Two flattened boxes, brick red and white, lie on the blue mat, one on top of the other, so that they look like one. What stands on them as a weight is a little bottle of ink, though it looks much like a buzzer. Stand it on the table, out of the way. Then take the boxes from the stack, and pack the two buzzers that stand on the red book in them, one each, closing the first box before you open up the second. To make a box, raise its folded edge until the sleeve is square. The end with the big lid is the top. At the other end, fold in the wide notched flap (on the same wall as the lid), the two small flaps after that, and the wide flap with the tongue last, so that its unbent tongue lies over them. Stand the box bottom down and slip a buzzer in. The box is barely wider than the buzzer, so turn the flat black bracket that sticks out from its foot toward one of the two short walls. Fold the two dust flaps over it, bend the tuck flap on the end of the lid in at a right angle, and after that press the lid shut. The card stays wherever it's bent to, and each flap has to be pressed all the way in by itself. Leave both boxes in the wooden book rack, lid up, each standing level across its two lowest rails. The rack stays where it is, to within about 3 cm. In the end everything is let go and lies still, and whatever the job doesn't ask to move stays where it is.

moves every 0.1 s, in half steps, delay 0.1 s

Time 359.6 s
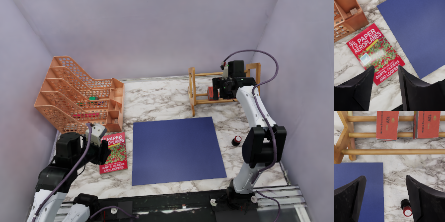C556 R564694398495579561600500509071 L433691329536559573590499456042

hold
hold
hold
hold
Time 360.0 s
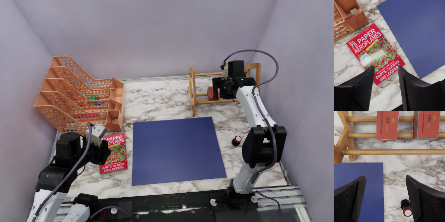C556 R564694399495579561600500509071 L433691329536559573590499456042

hold
hold
hold
hold
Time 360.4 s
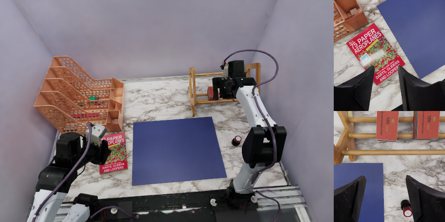C556 R564694399495579562600500509071 L433691329536559573590499456042

hold
hold
hold
hold
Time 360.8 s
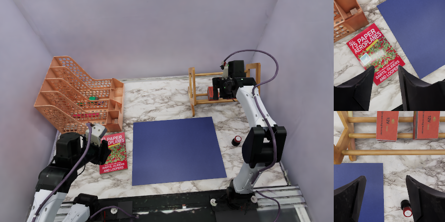C556 R564694399495579562600500509071 L433691329536559573590499456042

done
